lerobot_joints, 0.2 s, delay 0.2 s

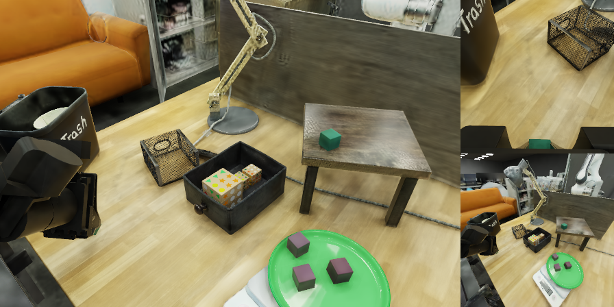R joints -11 96 12 35 -34 -31, 263 25 40, 64 44 -63, 55 -83 -2, 22. Camera 143 -405 468, 61 51 -60, 63 -78 -2
{"j1.pos": -11.2, "j2.pos": 96.0, "j3.pos": 11.9, "j4.pos": 34.9, "j5.pos": -33.8, "j6.pos": -30.9, "grip.pos": 30}

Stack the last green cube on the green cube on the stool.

{"j1.pos": -18.0, "j2.pos": 87.1, "j3.pos": 31.6, "j4.pos": 11.3, "j5.pos": -29.9, "j6.pos": -26.2, "grip.pos": 12}
